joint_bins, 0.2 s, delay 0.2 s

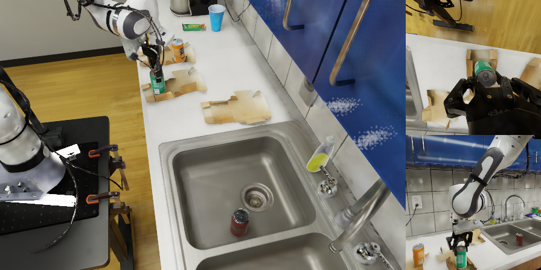R joints 33 19 6 -128 -4 147 31, 423 350 90, 0 0 -100, -16 99 0, 58. Camera 407 -573 789, 14 62 -77, 97 -22 0

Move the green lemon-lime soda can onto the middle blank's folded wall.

125 128 127 139 129 118 123 52
